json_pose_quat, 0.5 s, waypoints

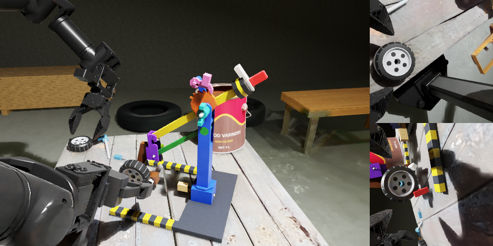R 389 -34 84, 30 83 -47, -88 43 20, 90. L 222 289 29, -38 -57 -73, -83 55 0, 90. Camera 424 -588 467, 16 90 -41, 99 -17 0
{"right": {"position": [0.389, -0.034, 0.084], "rotation": [0.386, -0.406, 0.753, 0.344], "gripper": 0.090}, "left": {"position": [0.222, 0.289, 0.029], "rotation": [0.327, 0.441, -0.818, 0.174], "gripper": 0.090}}

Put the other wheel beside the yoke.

{"right": {"rotation": [0.386, -0.406, 0.754, 0.344]}, "left": {"position": [0.211, 0.275, 0.013], "rotation": [0.328, 0.438, -0.819, 0.172]}}
